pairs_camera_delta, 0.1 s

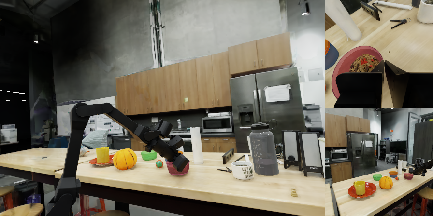R 96 253 787, 70 58 42, 40 18 -90, 0. Camera 285, -10 -99 5

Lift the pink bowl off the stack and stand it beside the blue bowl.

position x=+0 y=+5 z=+0 rotation rx=-0.3 ry=+0.2 rz=+0.2 grip=-1
